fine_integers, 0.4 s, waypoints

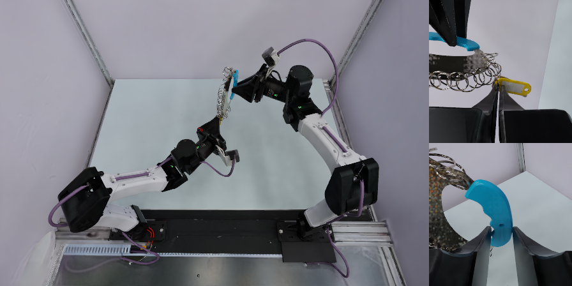R 385 -51 358, 43 90 1, 88 -42 -23, 27. L 305 14 275, 76 -65 5, -5 -15 -99, 2. Camera -192 11 952, 52 2 -85, 1 -100 -1
38512,-5128,35761,-15708,-7500,-13683,2697,30467,1400,27455,-9055,16337,-18458,164

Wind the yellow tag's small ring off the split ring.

38774,-5211,34110,-15882,-7304,-12716,0,29752,657,26076,-8729,17086,-18566,0
